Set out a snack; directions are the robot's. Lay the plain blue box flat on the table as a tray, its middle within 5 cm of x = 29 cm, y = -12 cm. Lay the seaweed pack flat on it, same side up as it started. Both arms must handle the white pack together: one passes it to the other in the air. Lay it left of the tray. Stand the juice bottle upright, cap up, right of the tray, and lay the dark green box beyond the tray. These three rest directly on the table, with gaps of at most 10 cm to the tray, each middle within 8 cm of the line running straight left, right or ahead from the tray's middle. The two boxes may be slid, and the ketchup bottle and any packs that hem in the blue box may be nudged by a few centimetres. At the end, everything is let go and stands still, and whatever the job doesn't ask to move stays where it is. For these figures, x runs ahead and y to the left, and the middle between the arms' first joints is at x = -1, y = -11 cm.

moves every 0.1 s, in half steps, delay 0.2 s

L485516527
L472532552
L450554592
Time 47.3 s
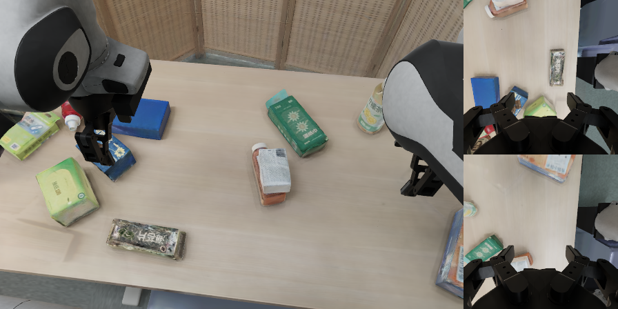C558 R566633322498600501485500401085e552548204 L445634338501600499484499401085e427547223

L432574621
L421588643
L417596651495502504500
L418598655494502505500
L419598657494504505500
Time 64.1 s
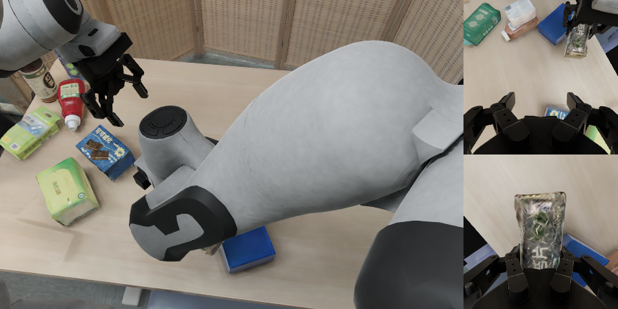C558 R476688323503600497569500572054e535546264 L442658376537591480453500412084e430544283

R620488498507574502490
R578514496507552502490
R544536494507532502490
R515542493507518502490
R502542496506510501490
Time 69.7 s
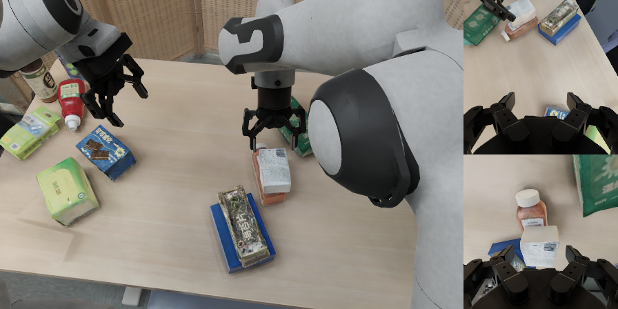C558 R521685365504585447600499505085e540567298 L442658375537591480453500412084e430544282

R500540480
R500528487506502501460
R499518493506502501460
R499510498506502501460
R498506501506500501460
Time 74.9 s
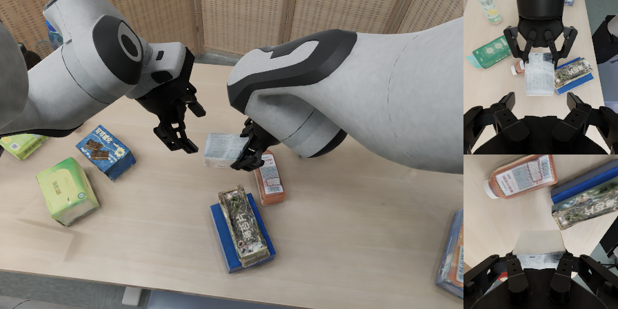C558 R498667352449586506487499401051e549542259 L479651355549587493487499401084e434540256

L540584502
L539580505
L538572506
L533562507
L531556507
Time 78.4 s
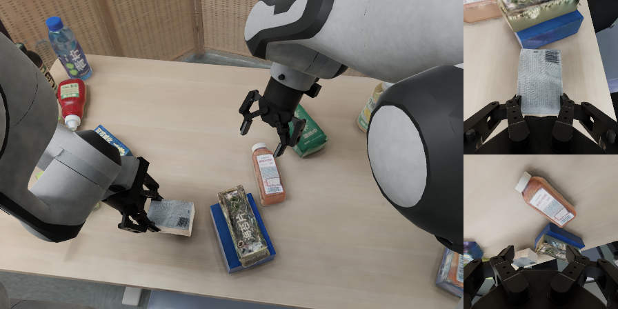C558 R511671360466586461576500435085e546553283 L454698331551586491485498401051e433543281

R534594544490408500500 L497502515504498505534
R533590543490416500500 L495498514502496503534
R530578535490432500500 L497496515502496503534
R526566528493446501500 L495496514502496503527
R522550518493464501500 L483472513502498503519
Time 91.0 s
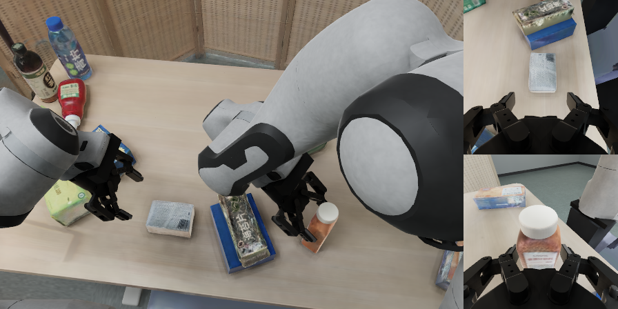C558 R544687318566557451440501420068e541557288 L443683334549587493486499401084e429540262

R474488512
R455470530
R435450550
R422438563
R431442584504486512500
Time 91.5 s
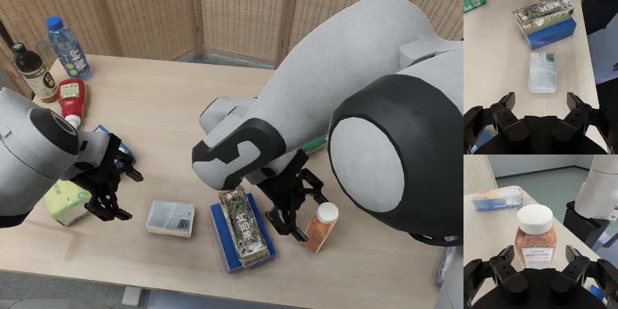C558 R540685319566555448438501422085e539558289 L443683334549587493486500401084e429540262

R447454602508476519500
R480474622513460533500
R511488638519444541500
R531498651522434551500
R542498652523430556500
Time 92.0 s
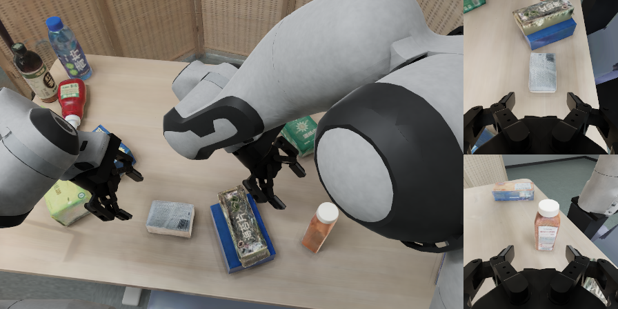C558 R529677336565564458447499415085e538558288 L443683334549587493486500401084e429540262

R548494647519426561500
R551492640517424561500
R547490636511424560500
R543490634505424559500
R535494633500424558500
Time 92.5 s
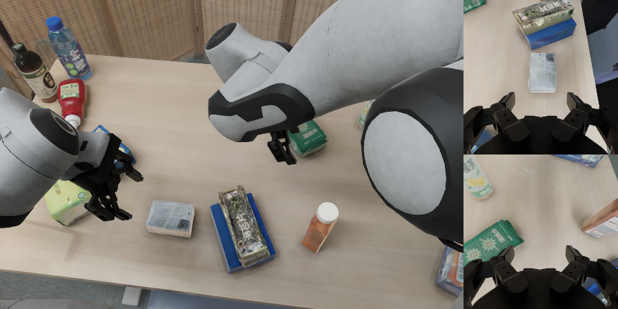C558 R534679367546588490485496401085e546555286 L443683334549587493486500401084e429540262

R527496636495424562500
R517516633493432556500
R511538631492438552500
R500568598495454536500
R490588569500470526500
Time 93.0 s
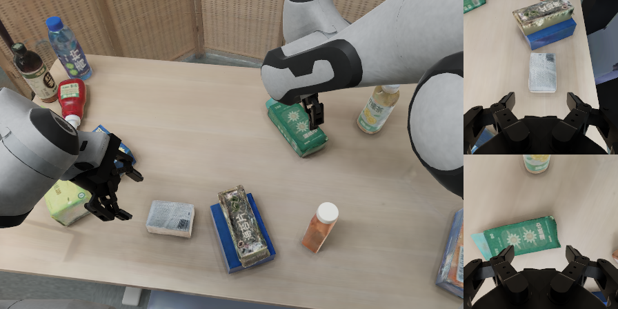C558 R542678388516599499526495403085e556556289 L443683334549587493486500401084e429540262

R483568541503482513500
R478536527505488509500
R484502522506492505500
R490484520508492504500
R495478519508494504500
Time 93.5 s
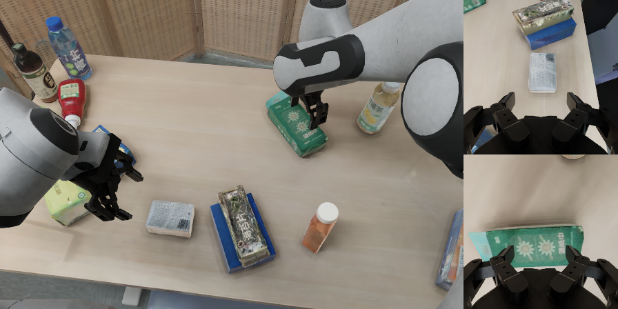C558 R543693398501600495542495409085e563568301 L443683334549587493486500401084e429540262

R495482514507494502500
R499486508507494502500
R501490502
R503494498
R505496494
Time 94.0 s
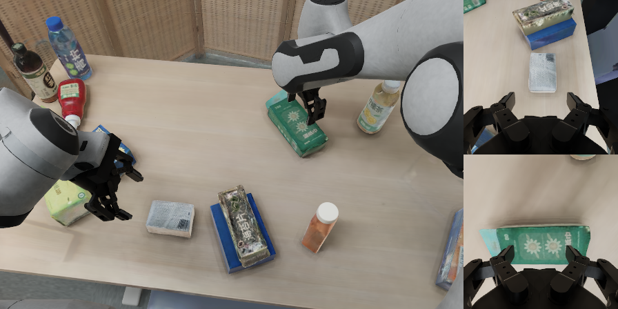C558 R541691401500600498544498410085e563568302 L443683334549587493486500401084e429540262

R504498492
R503498490
R501500492
R501500494
hold
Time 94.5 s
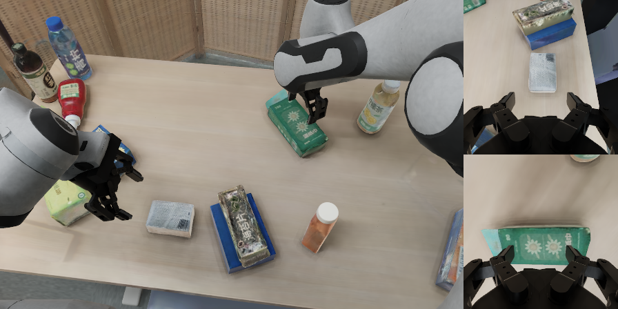C558 R542690401499600499545500411085e564568301 L443683334549587493486500401084e429540262

hold
hold
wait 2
R525500529
R549498556500500500500
R558522571
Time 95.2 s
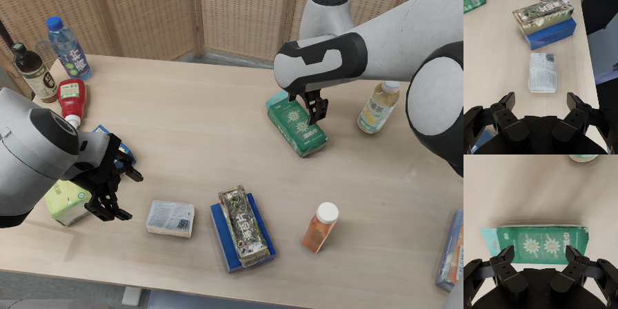C558 R542690400499600499546499411085e564568301 L443683334549587493486500401084e429540262

R560550577497496500500
R538582559496496501500
R516602541493496501500
R493592523494496502500
R479574516
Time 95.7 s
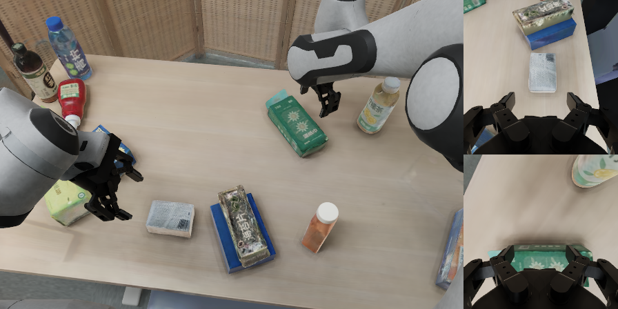C558 R552693408500600501546501411085e566572304 L443683334549587493486500401084e429540262

R464546513500492500500
R456524509500488497500
R433512499500472497500
R412510487500458500500
R391510468500446500500
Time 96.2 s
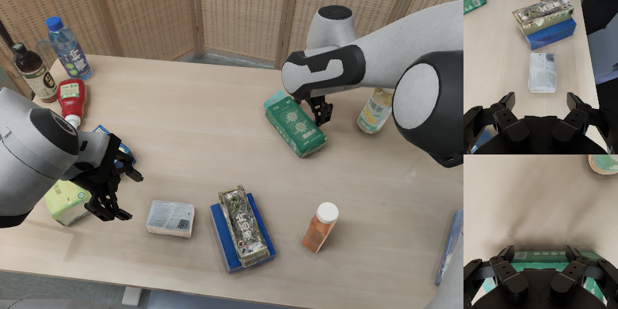C558 R549703408499600499548499412085e566579309 L443683334549587493486500401084e429540262

R381510451500440500500
R383508431499436498500
R388502417499434498500
R402498406499434498500
R416496401499434498500
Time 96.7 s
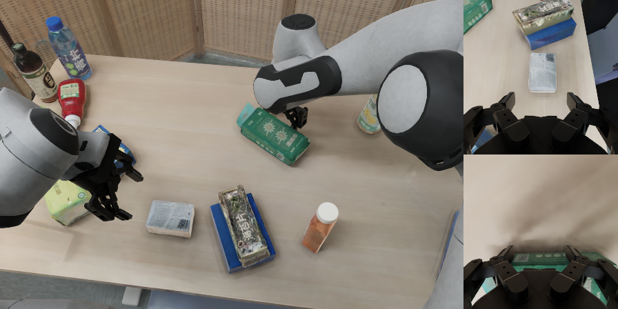C558 R527705401499600499576500435085e561577308 L443683334549587493486500401084e429540262

R440496413499446498500
R460496425499458498500
R482496453499474498500
R496498475499486498500
R509472505502492499500
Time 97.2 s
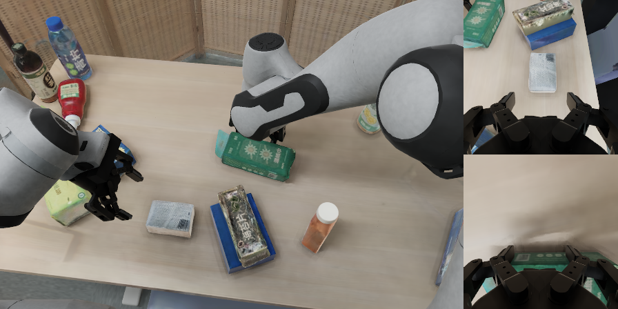C558 R512705386500600499594500465085e558572305 L443683334549587493486500401084e429540262

R514446527
R522400526
R528362516
R563350499
R597352485494500499500
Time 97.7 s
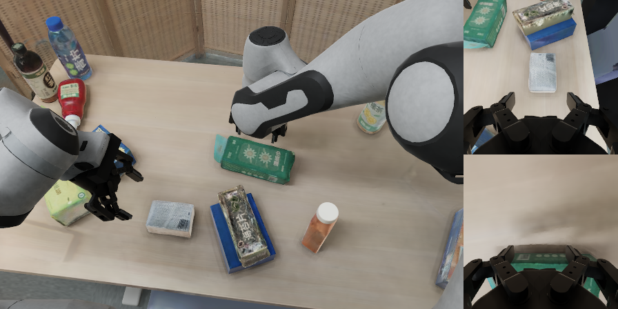C558 R513697388500600501595500470085e558567301 L443683334549587493486500401084e429540262

R626366470493500498500
R640378462492500499500
R637386457493500501500
R628388459494500502500
R597406462494498502500
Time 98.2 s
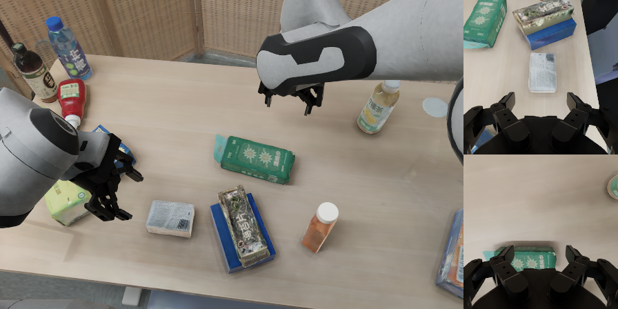C558 R533671388501600501595499469085e562554286 L443683334549587493486500401084e429540262

R570424466494498502500
R530454474495498504500
R504478479495498504500
R489492483494498505500
R486498485494498505500
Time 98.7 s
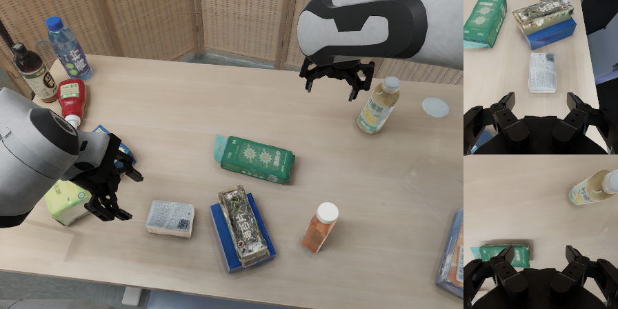C558 R551656385503600501595498469085e562548274 L443683334549587493486500401084e429540262

R487498490495500506500
R489496493495500506500
R492494493496500505500
R496494498
R498494501
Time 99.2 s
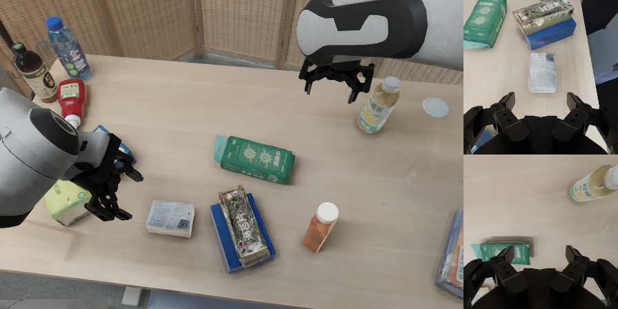C558 R550656383501600500595499469085e562547273 L443683334549587493486500401084e429540262

R500496503
R500498503
R501498504
R501500504
hold
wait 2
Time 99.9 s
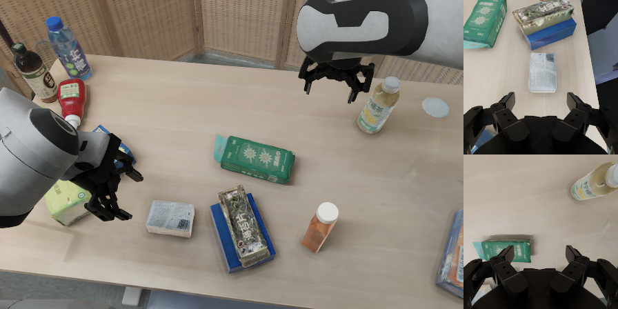C558 R550655383500600499595499469085e562547273 L443683334549587493486500401084e429540262

hold
hold
hold
hold
hold
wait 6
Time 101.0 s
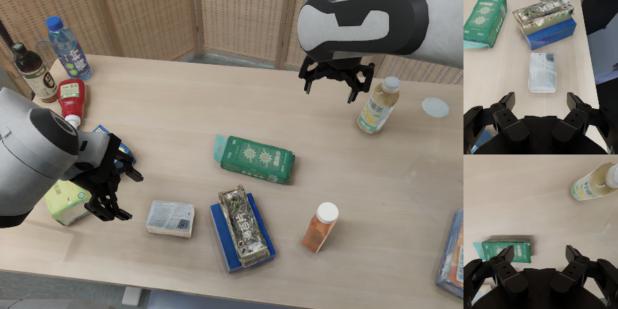C558 R550656383500600499595500469085e562547273 L443683334549587493486500401084e429540262

done
